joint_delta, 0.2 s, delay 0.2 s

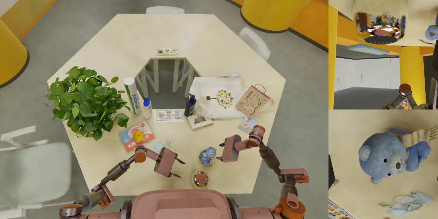R joints 137 -52 -118 -116 73 115 165, 336 -296 160, 10 24 -96, -93 37 0, 78. L joints -100 -88 144 -111 -54 77 -131, 247 -54 116, -31 -79 -53, 93 -37 1, 78. Camera 66 59 1258, 46 -2 -89, -3 -100 1

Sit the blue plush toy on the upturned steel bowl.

R472471491533447480438499 L500499504502504498499501
